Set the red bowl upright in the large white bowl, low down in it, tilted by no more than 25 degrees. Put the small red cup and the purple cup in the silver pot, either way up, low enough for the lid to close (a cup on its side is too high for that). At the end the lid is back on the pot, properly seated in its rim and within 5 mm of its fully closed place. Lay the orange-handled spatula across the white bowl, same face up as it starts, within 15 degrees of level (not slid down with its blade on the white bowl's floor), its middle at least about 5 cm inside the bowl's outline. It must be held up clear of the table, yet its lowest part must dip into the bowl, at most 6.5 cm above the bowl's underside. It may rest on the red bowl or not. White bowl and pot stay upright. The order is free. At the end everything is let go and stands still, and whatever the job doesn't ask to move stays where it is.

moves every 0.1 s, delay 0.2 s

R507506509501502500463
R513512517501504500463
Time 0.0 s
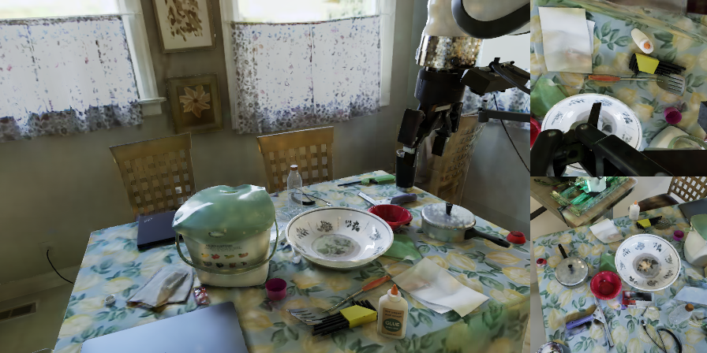C521 R569554399492599506417497444088e647490298

R521519527502506500466
R526524534503507500476
R528527537504507500487
R529527538504507500500
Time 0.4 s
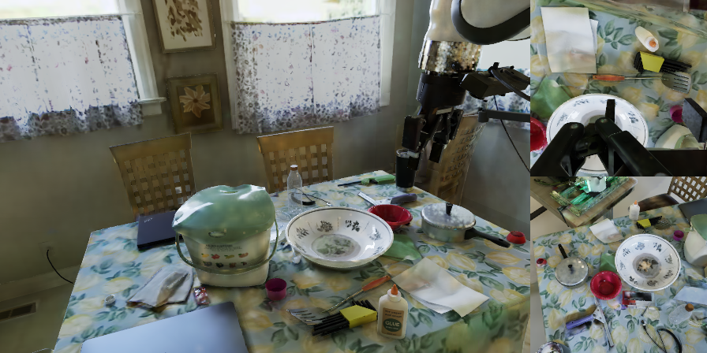C521 R572557402492599507415497447060e646490298

R529527537504506500500
R529526537504506499500
R529526537504506499500
R529526537504506499500
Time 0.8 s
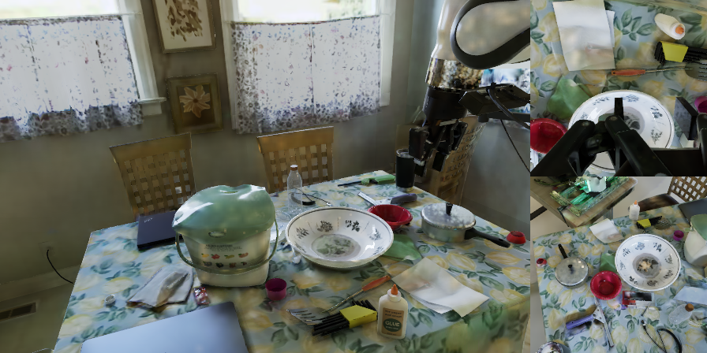C521 R580564412492599510411497455051e643488300

R529526537504506499500
R529526537503506499500
R529526537503506499500
R529526537503505499500
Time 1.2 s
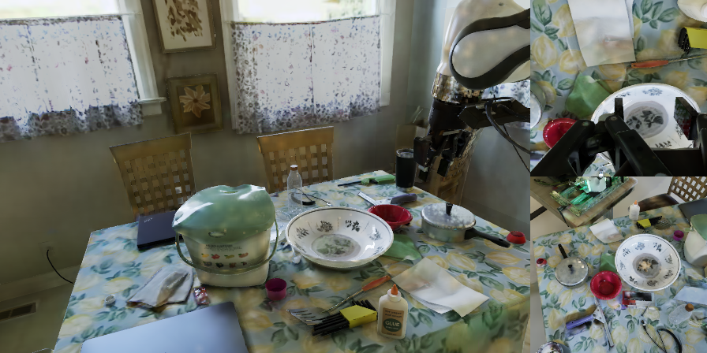C521 R588572422493599514407498462051e639486304

R529526538504505499500
R529526538504505499500
R530526538504506499500
R530525538503506499500
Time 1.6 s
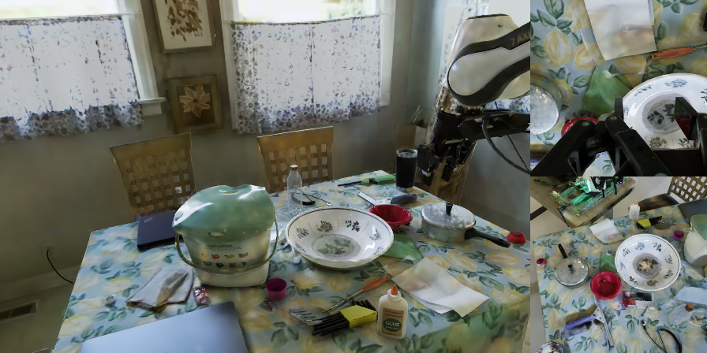C521 R595579432493598517405499469051e636483311

R530525538503506498500
R530524539503506498500
R530523541503506498500
R530523542503506498500
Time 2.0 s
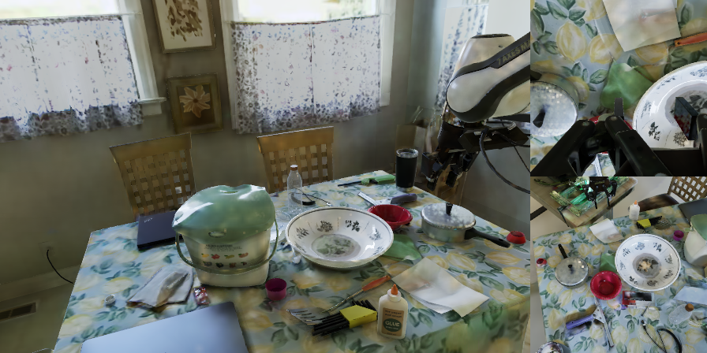C521 R603587441494598520403499476051e632481320

R530523542503506499500
R529524542503506499500
R528524542503506500500
R528524542503506500500
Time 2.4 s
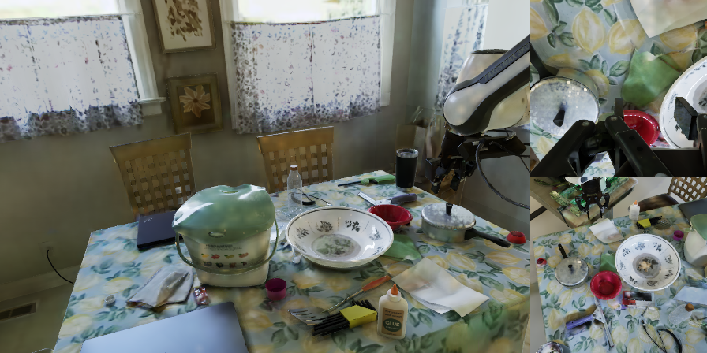C521 R611594451497597523401500484051e628481330

R528525542503506500500
R528525542503506499500
R529525542503506499500
R529525542503506499500
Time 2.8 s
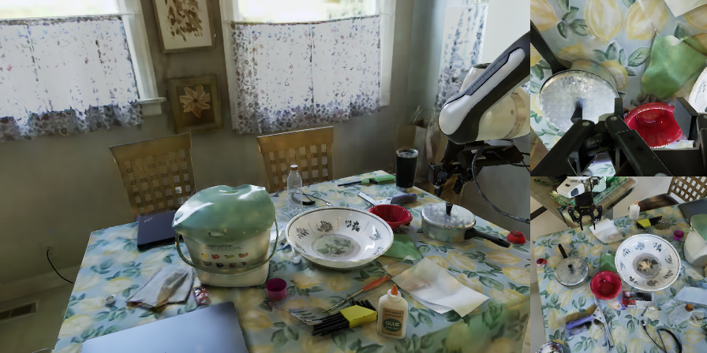C521 R619601461498597526400500491051e623482342

R529525543503506499500
R530525543503506499500
R530525543503506499500
R528524542503506499500
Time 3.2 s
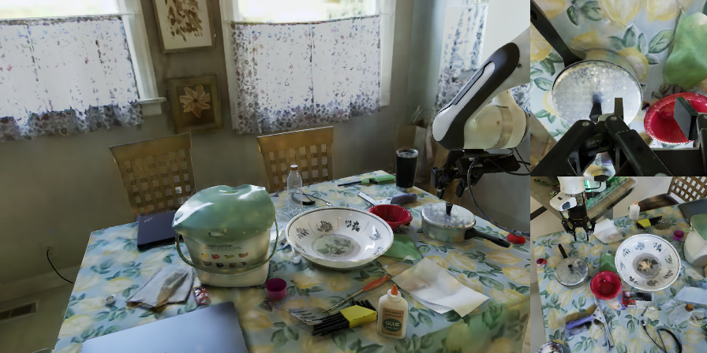C521 R626608471499596528400500498051e618485354

R520518534503504499500
R517516531503503500500
R514513527503503500500
R513511525503503500500
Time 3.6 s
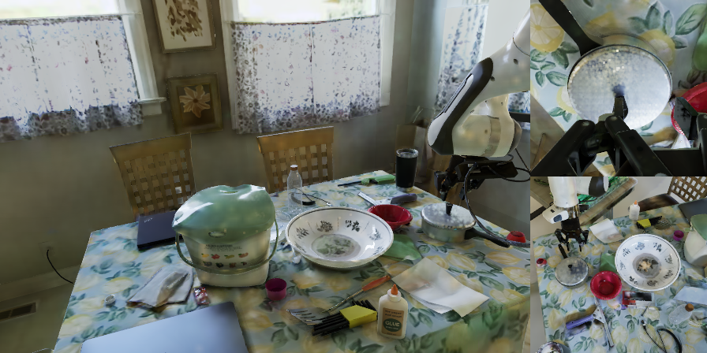C521 R634615480502595530400501505051e615490365

R513509523503502500500
R510508520502502500500
R509507518
R507505516
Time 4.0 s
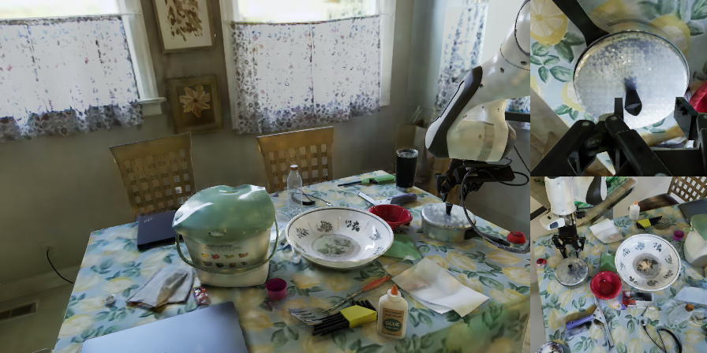C521 R638619485503595531400501509051e614493371

R506505515502501501500
R506504514
R506504513
R506503512
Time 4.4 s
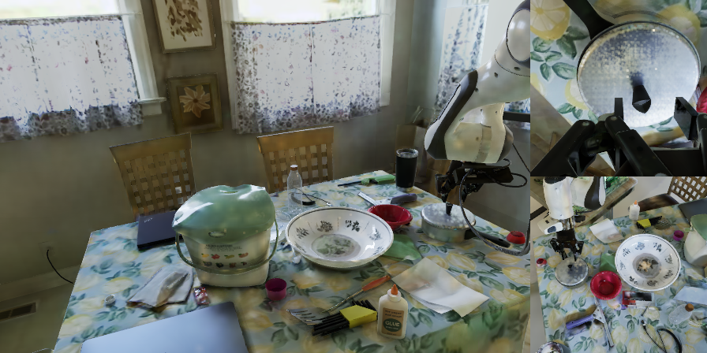C521 R640621488504595531401501511051e614495375

R504502510
R502500508
R500499506
R500499505
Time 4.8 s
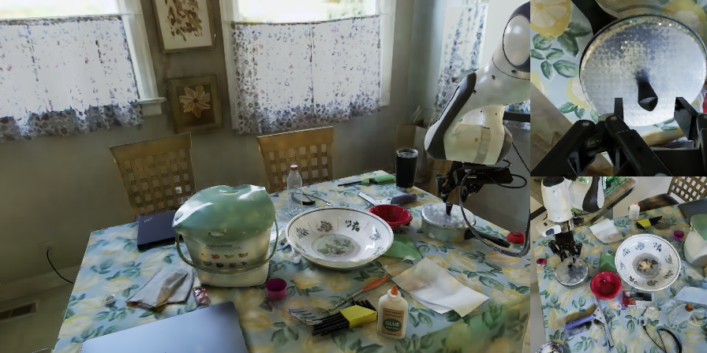C521 R641622490504595531401501512051e614497377

R500499504
R501499503
hold
hold
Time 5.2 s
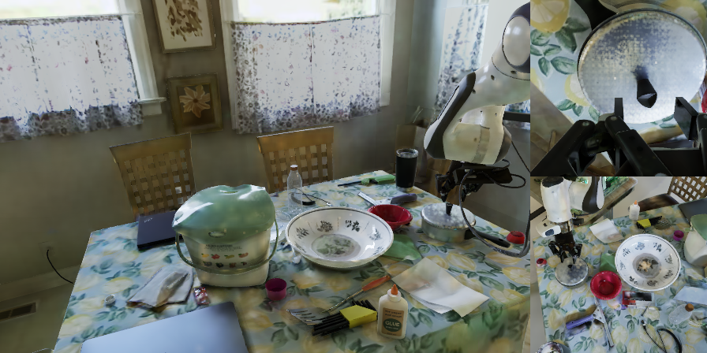C521 R641622491503595532401500511051e614497377

hold
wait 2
R500509505
R501516510501501500500
R501519511
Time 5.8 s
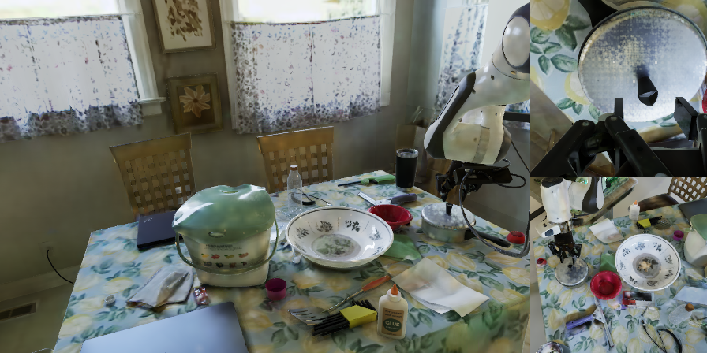C521 R641622491503594533401500511051e614498378

R502521511
R501519510
R501516509
R501512508
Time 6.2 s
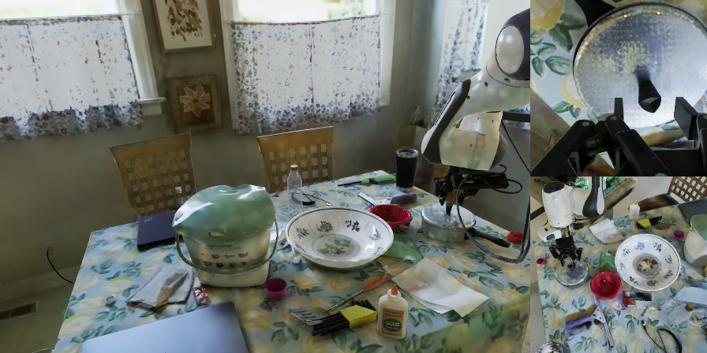C521 R641627493503594533401500511051e614500381

R501509507
R501507506
R500507505
R500505504
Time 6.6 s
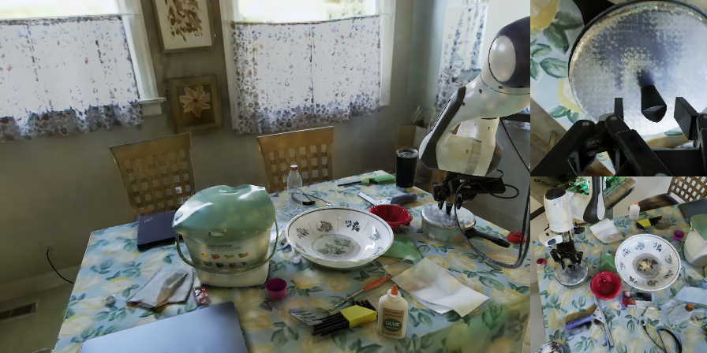C521 R641631495504594533401500512051e614503384

R500503501
R499501498
R499500497
R499499497
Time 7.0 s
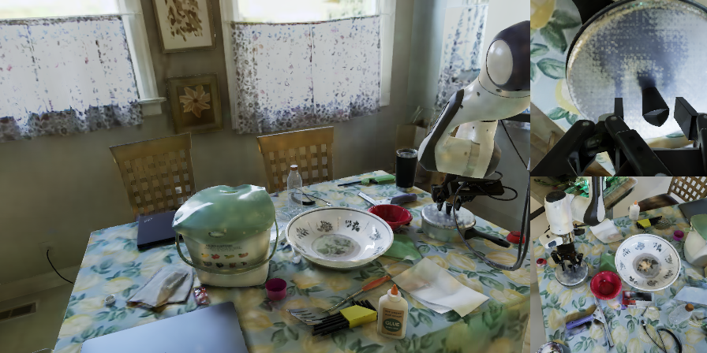C521 R641632496504594533401500512051e614505385

R500499497
R500499497
R500499497500500500460
R500500497500500500460
R499500497500500500460
R499500497500500500462
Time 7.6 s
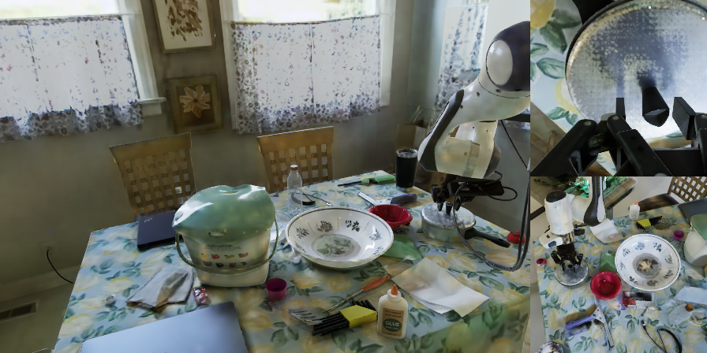C521 R641632496504594534401500512044e614505386

R499499497499500500472
R500499497499500500479
R500499497499500500479
R500499497499500500479
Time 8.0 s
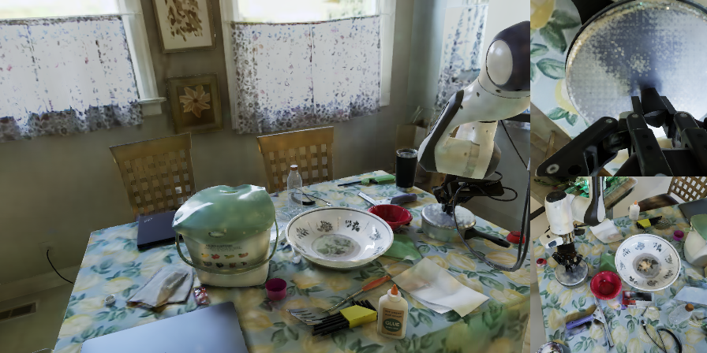C521 R641633496504594534401500512021e614505385

R500499497
R500499497
R500499497
R500499497
R500499498
R499499498
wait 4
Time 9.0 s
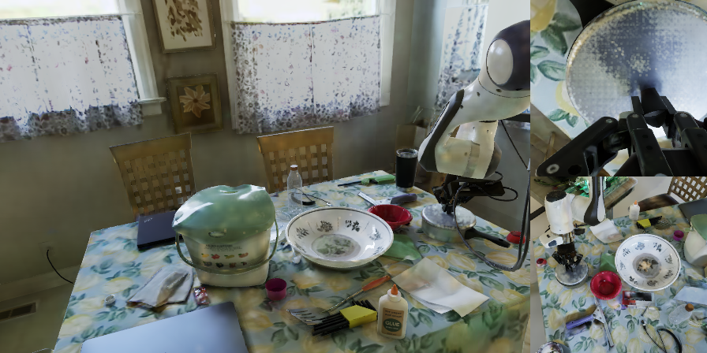C521 R641633495504594533401500512021e614504385

hold
hold
R499488501
R497476500
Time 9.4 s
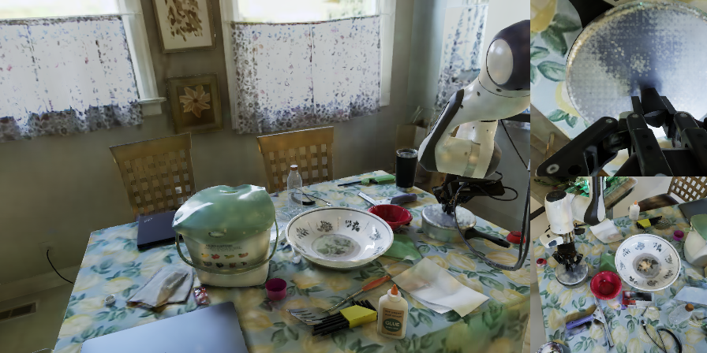C521 R641632495504594533401500511021e614504385

R486464499
R475456497
R464458495
R458464493
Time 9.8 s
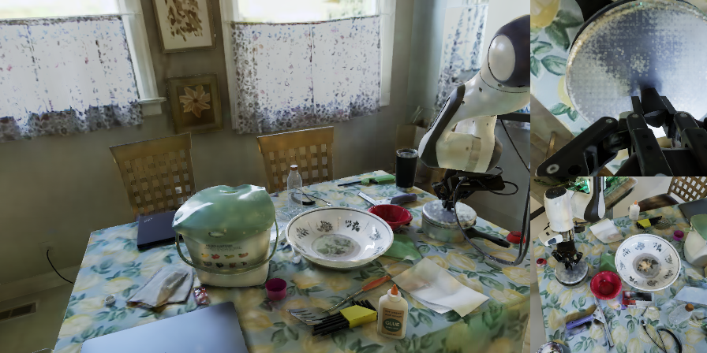C521 R640627495504595532401501511021e613502382

R456470492
R458474492
R459475492
R460474493
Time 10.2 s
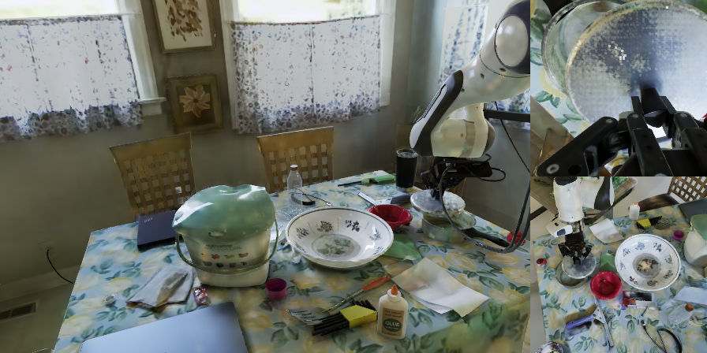C521 R628617493504595532401500511021e609496375

R459474494
R458475495
R456478495
R455480495
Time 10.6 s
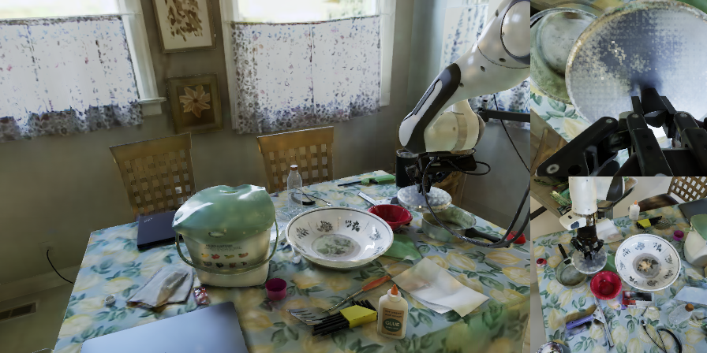C521 R615610491504595532401501511021e607493369

R454484496
R453487496
R453491497
R453495497
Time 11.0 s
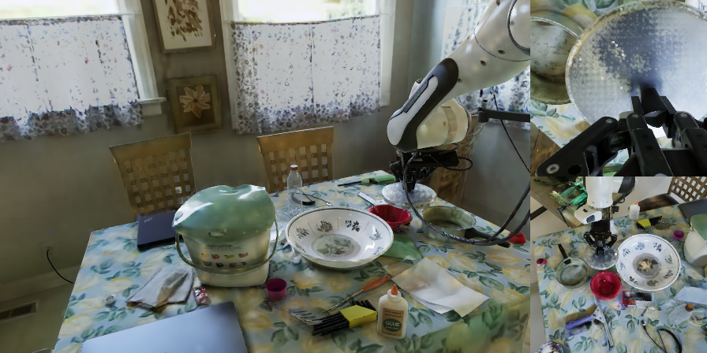C521 R602606488504595532401501511021e605491364

R453499498
R453502498
R454507500
R454512501
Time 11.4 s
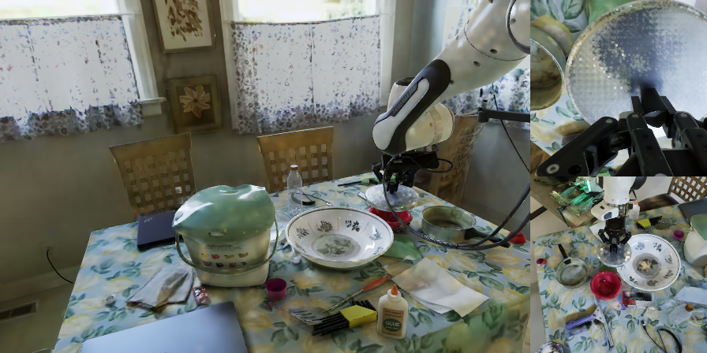C521 R587605485504595531401500511021e602490362

R454518503
R454521505
R453523507503500499490
R451523510504500499490
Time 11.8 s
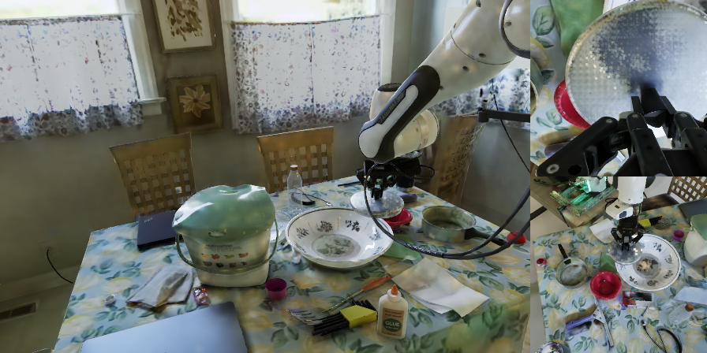C521 R575609481503595530401500512021e598491362

R451524512504500500490
R451526513504500500490
R455531514504500500490
R458535515504500500490
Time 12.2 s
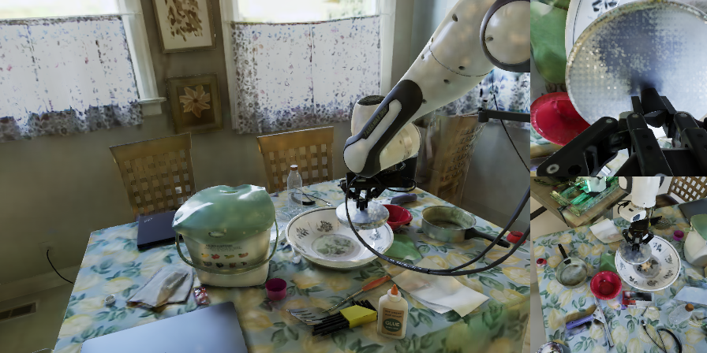C521 R563615478504595530401501512021e592494363

R465540516504500500490
R472541517504500501490
R478537517504500501490
R483532517503500502490
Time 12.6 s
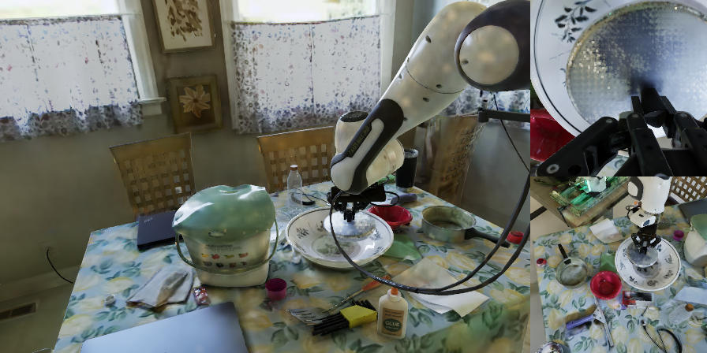C521 R554624477505595530401502511021e585499366

R485527517503500503490
R486523516503500503490
R488520516503500503490
R488517515502501503490
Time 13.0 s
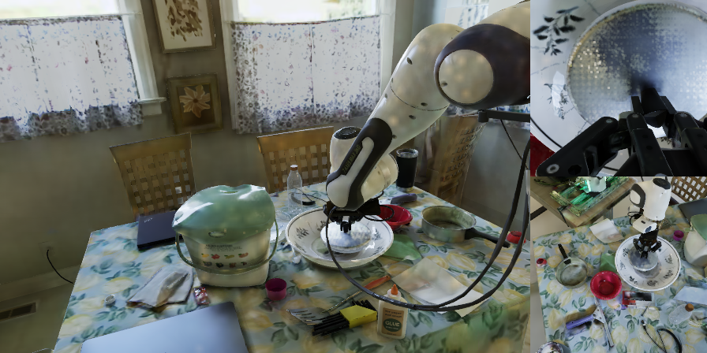C521 R552633477507595531401503511021e580504369

R488516515502501504490
R488515515502501504490
R488515514502500504490
R488515514502500503490
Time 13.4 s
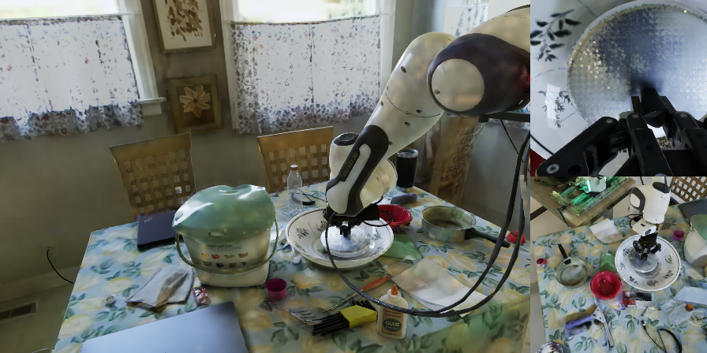C521 R552636477507595531401503511021e579506370

R488513514502500503490
R488510514502500503490
R488508514503500503490
R488507513503500504490
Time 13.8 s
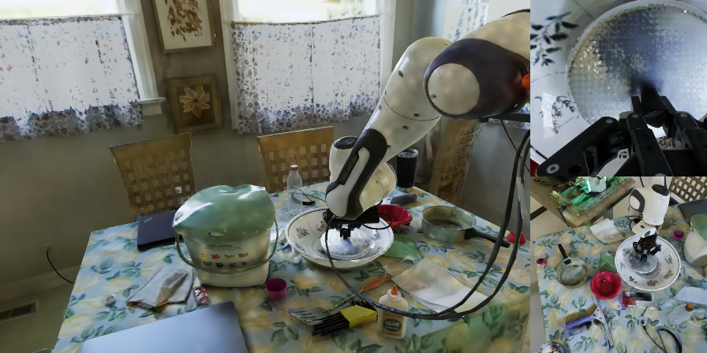C521 R552639478507595531401503511021e578507372

R489507513502500504490
R489507512502500503490
R491506511
R494505509
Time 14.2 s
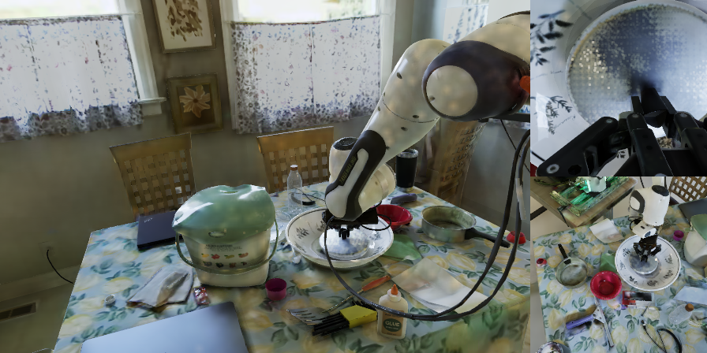C521 R551639479506595532401502512021e578508372

R496503505
R499501502
hold
R501498498
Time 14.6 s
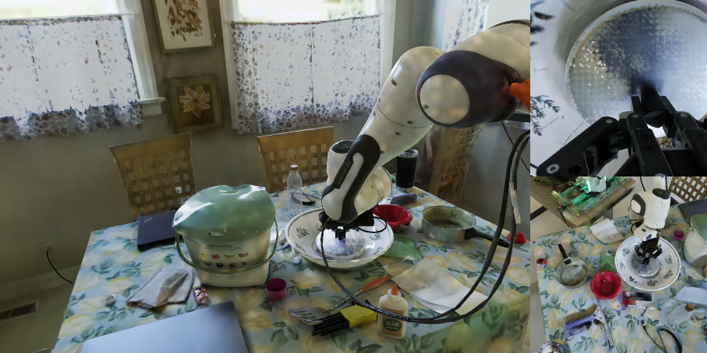C521 R549641481504594533401500512021e577510374

R501498498
R501498498
R501498498
R501498498
